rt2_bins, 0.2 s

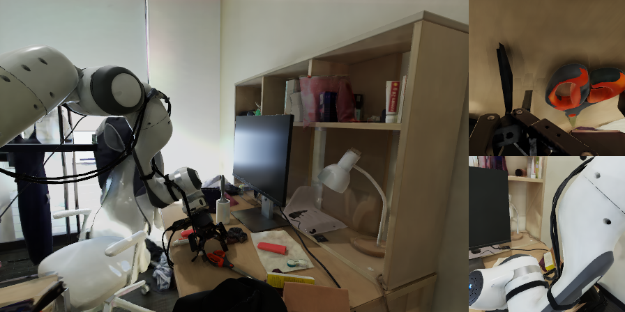R 586 154 15, 11 -62 -78, 98 20 -1, 88. Camera 225 -489 483, 55 82 -15, 83 -55 2

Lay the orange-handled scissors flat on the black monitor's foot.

0 128 128 127 128 128 128 0
